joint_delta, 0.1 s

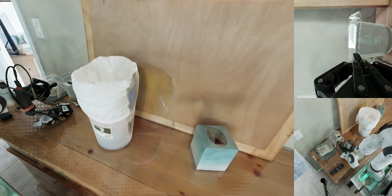R joints -6 -1 48 -165 -129 103 78, 464 162 128, 99 -14 -3, -3 0 -100, 2. Camera 75 -559 525, 75 34 -56, 44 -90 5

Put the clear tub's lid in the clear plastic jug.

R499499501500500501500530
